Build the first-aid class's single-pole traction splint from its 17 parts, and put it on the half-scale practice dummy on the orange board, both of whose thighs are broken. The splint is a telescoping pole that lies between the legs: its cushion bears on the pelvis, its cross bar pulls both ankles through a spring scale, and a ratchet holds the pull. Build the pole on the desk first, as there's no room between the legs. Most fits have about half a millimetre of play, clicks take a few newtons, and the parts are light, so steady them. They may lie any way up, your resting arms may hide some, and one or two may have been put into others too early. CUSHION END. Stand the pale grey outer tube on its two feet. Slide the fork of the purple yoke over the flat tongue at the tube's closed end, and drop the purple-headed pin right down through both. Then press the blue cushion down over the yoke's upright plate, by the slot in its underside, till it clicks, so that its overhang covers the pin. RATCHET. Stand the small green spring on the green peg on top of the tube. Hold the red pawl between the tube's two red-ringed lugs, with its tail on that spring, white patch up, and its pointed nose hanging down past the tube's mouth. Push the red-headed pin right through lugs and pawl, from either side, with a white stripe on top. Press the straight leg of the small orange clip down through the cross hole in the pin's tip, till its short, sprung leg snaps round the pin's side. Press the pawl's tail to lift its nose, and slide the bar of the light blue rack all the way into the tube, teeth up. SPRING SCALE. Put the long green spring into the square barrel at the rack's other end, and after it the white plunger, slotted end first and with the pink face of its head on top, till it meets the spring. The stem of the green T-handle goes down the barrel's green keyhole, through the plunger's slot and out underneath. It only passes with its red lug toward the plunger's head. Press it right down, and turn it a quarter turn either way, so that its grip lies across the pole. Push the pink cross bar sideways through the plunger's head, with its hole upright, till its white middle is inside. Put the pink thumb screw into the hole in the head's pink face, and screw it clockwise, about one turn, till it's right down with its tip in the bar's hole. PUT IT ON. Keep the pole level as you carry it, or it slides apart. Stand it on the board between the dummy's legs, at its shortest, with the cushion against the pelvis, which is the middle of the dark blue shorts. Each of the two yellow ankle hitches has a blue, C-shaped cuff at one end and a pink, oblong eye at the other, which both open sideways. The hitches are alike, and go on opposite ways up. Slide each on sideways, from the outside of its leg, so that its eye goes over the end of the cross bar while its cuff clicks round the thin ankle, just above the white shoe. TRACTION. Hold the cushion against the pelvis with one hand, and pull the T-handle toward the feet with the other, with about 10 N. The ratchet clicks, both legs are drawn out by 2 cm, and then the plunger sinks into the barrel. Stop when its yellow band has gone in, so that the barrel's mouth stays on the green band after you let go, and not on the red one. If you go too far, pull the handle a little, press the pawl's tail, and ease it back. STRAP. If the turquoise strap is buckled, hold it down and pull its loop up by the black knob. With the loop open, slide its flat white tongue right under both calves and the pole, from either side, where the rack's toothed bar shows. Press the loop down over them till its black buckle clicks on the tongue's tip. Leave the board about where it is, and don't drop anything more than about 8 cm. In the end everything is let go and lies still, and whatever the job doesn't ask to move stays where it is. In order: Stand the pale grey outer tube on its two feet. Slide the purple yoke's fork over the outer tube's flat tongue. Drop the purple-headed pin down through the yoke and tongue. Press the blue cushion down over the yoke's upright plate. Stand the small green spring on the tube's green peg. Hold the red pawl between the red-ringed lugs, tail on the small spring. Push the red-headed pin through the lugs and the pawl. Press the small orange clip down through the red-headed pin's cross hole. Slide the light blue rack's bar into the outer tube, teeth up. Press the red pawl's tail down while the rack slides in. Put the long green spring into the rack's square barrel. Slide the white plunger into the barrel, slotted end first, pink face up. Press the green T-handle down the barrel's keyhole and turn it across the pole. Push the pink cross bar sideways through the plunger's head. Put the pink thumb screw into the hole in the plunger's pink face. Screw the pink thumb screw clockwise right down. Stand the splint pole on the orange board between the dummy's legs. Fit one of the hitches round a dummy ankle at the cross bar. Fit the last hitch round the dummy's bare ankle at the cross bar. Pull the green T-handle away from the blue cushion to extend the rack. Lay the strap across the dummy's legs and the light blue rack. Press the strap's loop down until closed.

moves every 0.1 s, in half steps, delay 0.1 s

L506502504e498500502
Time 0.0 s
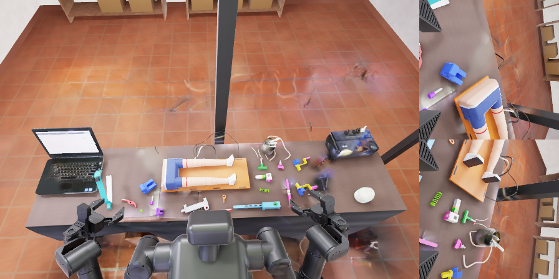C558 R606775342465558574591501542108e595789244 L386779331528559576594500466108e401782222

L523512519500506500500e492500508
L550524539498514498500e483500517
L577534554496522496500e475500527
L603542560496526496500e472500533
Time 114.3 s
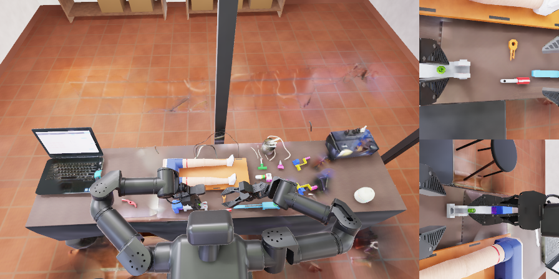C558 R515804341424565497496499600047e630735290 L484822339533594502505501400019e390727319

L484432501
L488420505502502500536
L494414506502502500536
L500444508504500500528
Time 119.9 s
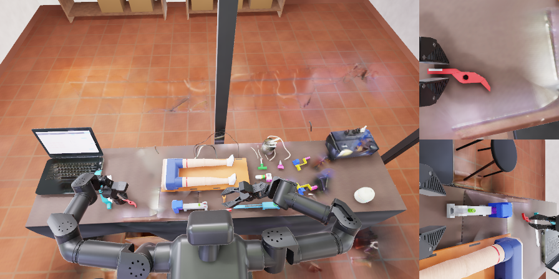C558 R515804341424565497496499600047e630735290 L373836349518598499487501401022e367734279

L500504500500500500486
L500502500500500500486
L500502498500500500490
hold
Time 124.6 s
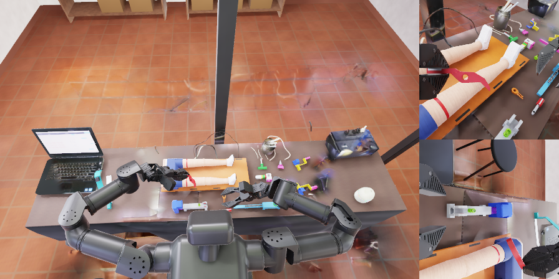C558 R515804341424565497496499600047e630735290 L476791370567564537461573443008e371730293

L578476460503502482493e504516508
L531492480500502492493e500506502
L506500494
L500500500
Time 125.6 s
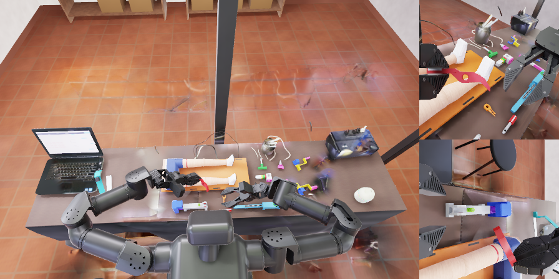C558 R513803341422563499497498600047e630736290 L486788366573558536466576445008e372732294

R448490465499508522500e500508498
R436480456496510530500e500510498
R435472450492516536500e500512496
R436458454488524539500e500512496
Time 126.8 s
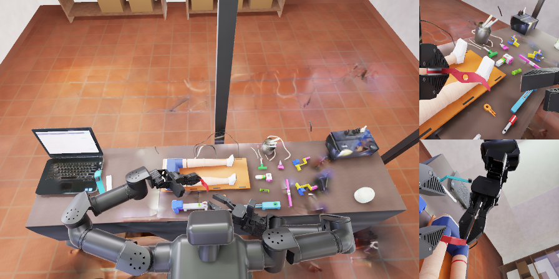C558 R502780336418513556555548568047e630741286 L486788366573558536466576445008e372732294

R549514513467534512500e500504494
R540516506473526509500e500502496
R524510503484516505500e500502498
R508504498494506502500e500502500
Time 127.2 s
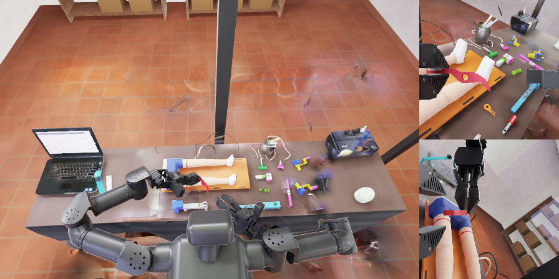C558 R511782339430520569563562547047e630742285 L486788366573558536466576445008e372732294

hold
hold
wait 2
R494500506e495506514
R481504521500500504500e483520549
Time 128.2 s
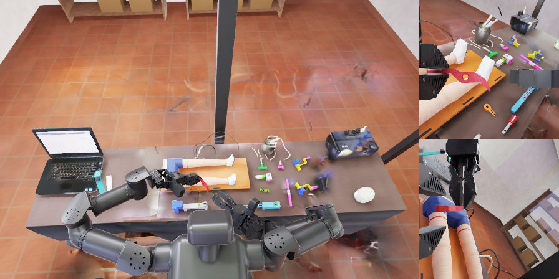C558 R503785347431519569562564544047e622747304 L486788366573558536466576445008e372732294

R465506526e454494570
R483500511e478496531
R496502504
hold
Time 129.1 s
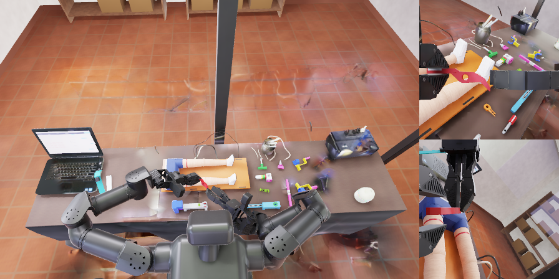C558 R498786351429519568562563546031e614747317 L486788366573558536466576445008e372732294

R489502511500500502493
R489502509
R489502509
R492502508
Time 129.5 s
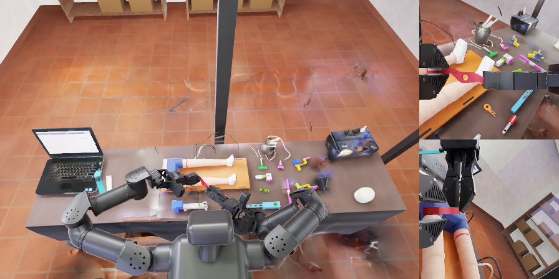C558 R496787353429519568562564546025e612748319 L486788366573558536466576445008e372732294

R494500508
R494502508
R494500508
R494500506
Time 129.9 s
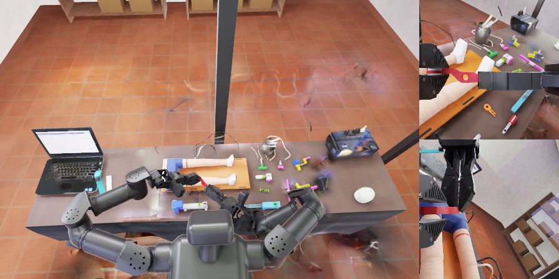C558 R494787354429519568561564546025e610748320 L486788366573558536466576445008e372732294

R496500506
R496500506
R496500506
R496500504
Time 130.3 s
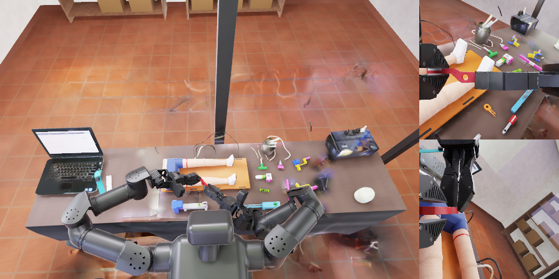C558 R493787355429519568561564546025e609749321 L486788366573558536466576445008e372732294

R496500504
R496500504
R498500504
R498500504
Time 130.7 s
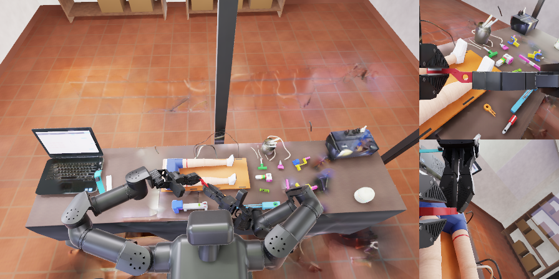C558 R493788356429519568561564546025e609749322 L486788366573558536466576445008e372732294

R498500506
R496500506
R496500506
R496498504
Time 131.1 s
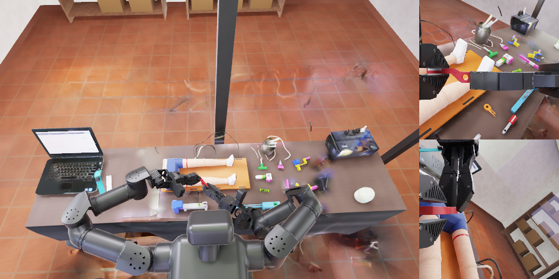C558 R492788356429519568562564546025e608749322 L486788366573558536466576445008e372732294

R498500504
R498500504
R498500502502500500485
R498498502502500500485
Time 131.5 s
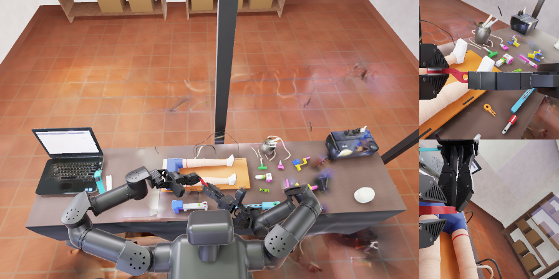C558 R492788357429519568562563547022e608749322 L486788366573558536466576445008e372732294

R500500500500500500488
R500498500500500500495
hold
hold
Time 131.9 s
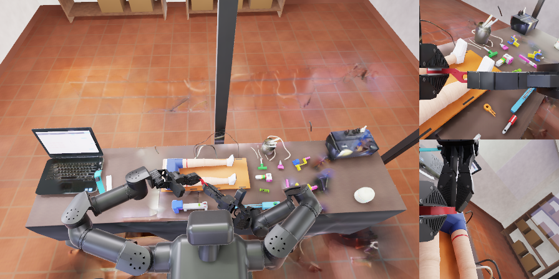C558 R492788357429519568562563547012e608749322 L486788366573558536466576445008e372732294

hold
R500498500500500500493
R500498500500500500493
R500498500500500500494
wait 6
L500500500500498500514
L500500500500498500514
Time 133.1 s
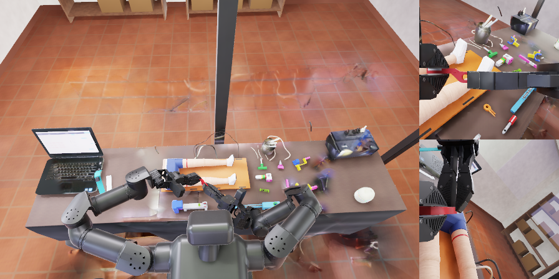C558 R492788357429519568562563547012e608749322 L486788366572558537466576445009e372732294

L500500498500500500512
L500500500500500500505
hold
hold
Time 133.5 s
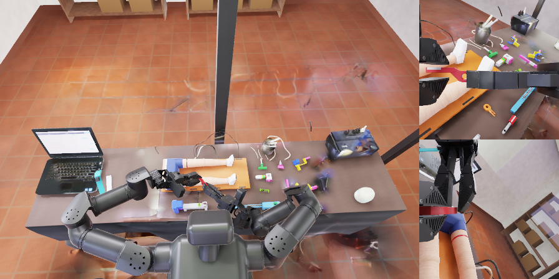C558 R492788357429519568562563547012e608749322 L486788366572558537466576445020e372732293

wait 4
L490488493
L479476489
L465458482
L457448478
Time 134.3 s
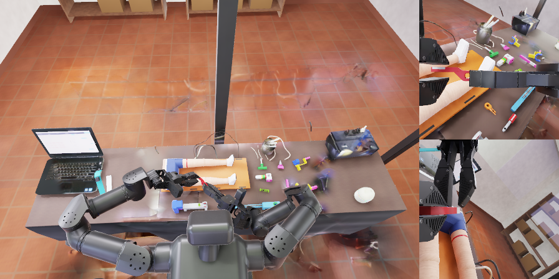C558 R492788357429519568562563547012e608749322 L481784363572559536466576444020e370732289

L461430480502500500535
L471418482502502500535
L486444491504502500527
L496480500504500500511
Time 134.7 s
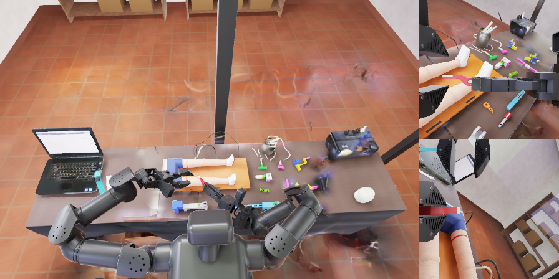C558 R492788357429519568562563547012e608749322 L475772360572559537466576445052e367732281

hold
hold
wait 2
L484506505494494498500e498504492
L441526515476474497500e494512468
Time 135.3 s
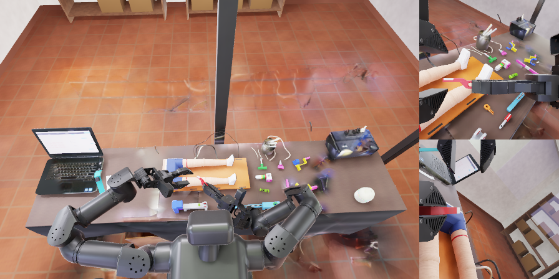C558 R492788357429519568562563547012e608749322 L474772360572559537467576444055e367732277

L383558520454450495500e490520435
L340586501438434493500e491520407
L316604464424426492500e496512392
L320604424420428490500e502496390
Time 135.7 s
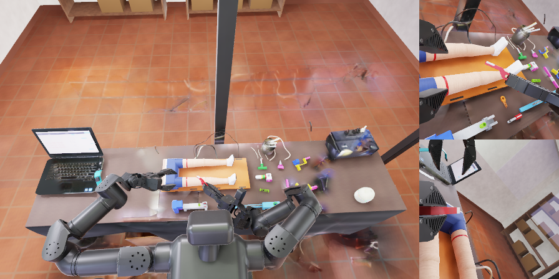C558 R492788357429519568562563547012e608749322 L445788359558572537503543410055e366734263

L345584401426438490500e510482398
L381560403440450493500e512476421
L430532434464470496500e509482450
L474512471486488497500e505492480
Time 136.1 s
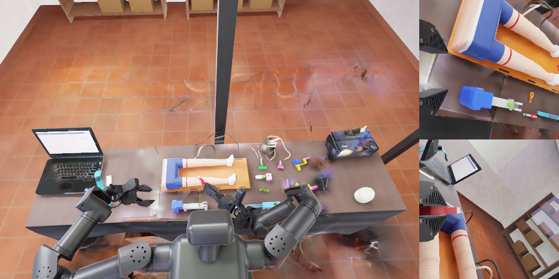C558 R492788357429519568562563547012e608749322 L420801341552582524538503408055e367732247

L494502494
hold
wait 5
R498498502502498500490e500498500
R494492508510494501490e502494500
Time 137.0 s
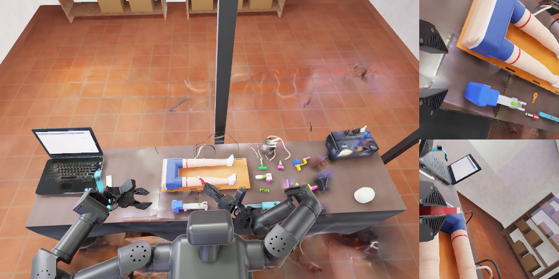C558 R491787357428518568561563548012e608749322 L419801341552582524539501408055e367732245

R489484515520488499490e506490498
R487476517530482500490e510486497
R487472519536478498490e510482497
R489478517540474494490e512478495
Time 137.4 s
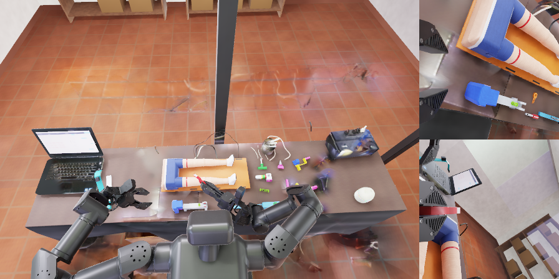C558 R488783358420506560553553566012e609747322 L419801341552582524539501408055e367732245

R491484516542470492490e512478495
R499492512541468490490e514478493
R506502508539468486490e514476493
R514512509535468484490e512478493
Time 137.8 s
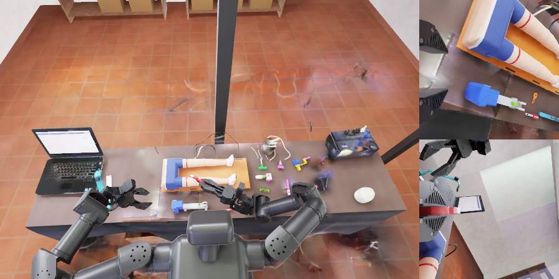C558 R486782358408497538536527589012e612743321 L419801341552582524539501408055e367732245

R520518507531470484490e512480493
R526522509525476483490e510484493
R526522507521480485490e508486492
R524516509515484489490e506490494
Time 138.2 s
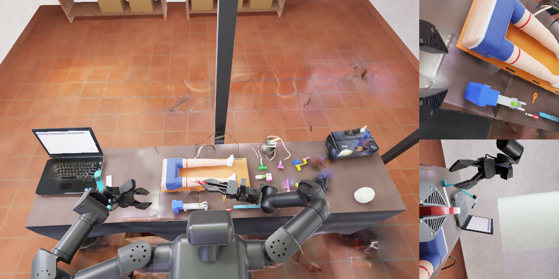C558 R490786357402503518518507598012e614739319 L419801341552582524539501408055e367732245

R516510509508492492490e504494496
R508502508e502496498
R502498504
hold
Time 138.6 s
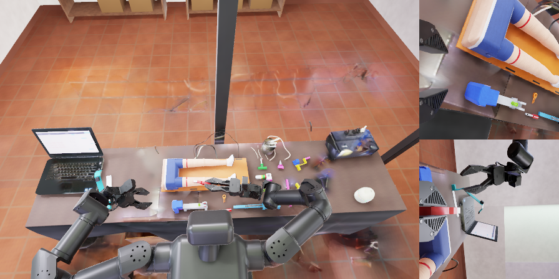C558 R492788358401505515515503599012e614738319 L419801341552582524539501408055e367732246

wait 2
L506500504500502500500e497502510
L521494519500508498500e492504532
L544484536500516496500e489508563
L565476550500522494500e489512590
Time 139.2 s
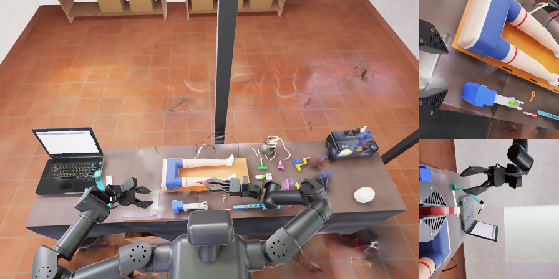C558 R492787358401505515515503599012e614738319 L424800344555581521534501406055e367733253

L585468559500526494500e494514612
L603460562500530492500e503512626
L617452558500534492500e515508633
L622448549500534492500e527504632
